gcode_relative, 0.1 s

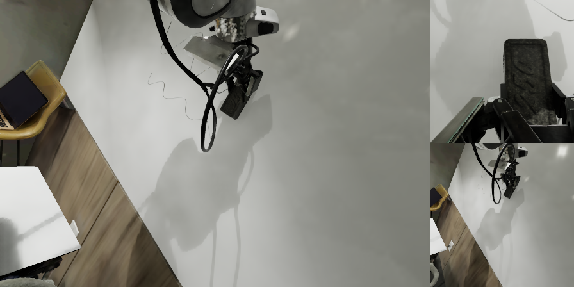R 650 -91 544, 80 -5 -60, 1 100 -8, 49. Camera 139 -410 537, 84 48 -24, 53 -65 55

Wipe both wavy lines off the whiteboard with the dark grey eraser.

G91 G1 X2.4 Y-0.1 Z0.4 A0.0 B0.0 C0.0 S8.8
